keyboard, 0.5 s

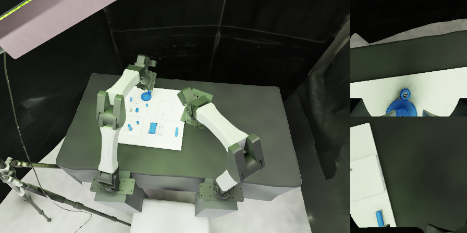R 91 814 447, 17 89 42, 92 2 -40, 60. L -149 870 703, 15 85 50, 97 -2 -26, 42. Camera 932, 1 86 52, 100 -1 0

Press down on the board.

R> a31 f9 s27 k1 e5 x1 L> a18 r10 s58 k3 q2 j1 x1
